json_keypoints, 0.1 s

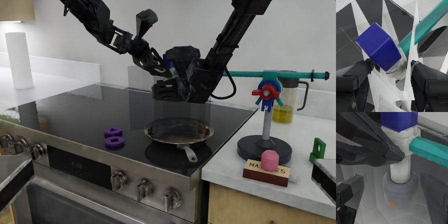R 586 6 168, 94 31 -15, 32 -95 3, 62. L 590 10 218, 39 -76 -52, -92 -33 -22, 38. Camera -290 7 397, 94 0 -33, 0 -100 0
{"right": {"points": [473.1, -31.2, 186.4, 572.7, 44.6, 166.8, 598.6, -32.7, 168.9]}, "left": {"points": [543.1, 100.6, 280.3, 563.4, 0.1, 211.5, 617.0, 19.1, 224.2]}}

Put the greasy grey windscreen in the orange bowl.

{"right": {"points": [472.9, -35.9, 176.0, 578.3, 21.8, 154.1, 592.5, -21.6, 155.7]}, "left": {"points": [543.1, 100.7, 280.3, 571.1, 2.9, 213.3, 609.3, 16.4, 222.4]}}
